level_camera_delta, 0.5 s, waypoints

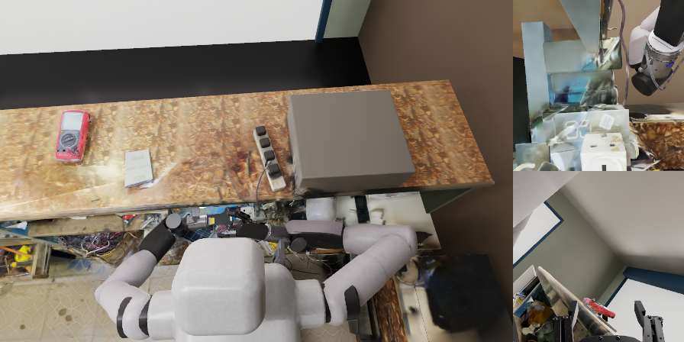R -93 862 226, -86 -51 5, 41 -62 67, 70. L -55 1112 323, 99 -4 9, 10 2 -100, 50. Camera 1218, 0 91 42, 100 0 0

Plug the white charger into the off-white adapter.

R500500500500500500501 L499500500500500499512
